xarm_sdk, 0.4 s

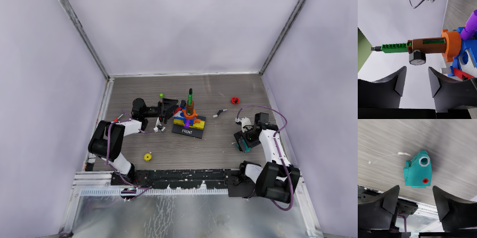R 158 -338 57, 22 11 -97, 43 -90 -1, 78. L 325 45 227, 0 -100 2, 8 -2 -100, 52. Camera -164 11 956, 49 2 -87, -1 -100 -3
right.set_servo_cartesian([158.2, -338.0, 57.4, -179.6, -14.1, 25.3])
right.set_gripper_position(739)
left.set_servo_cartesian([324.7, 45.0, 226.8, -88.9, 4.6, -179.7])
left.set_gripper_position(498)

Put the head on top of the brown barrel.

right.set_servo_cartesian([169.1, -338.1, 44.5, -180.6, -15.2, 24.5])
right.set_gripper_position(734)
left.set_gripper_position(503)
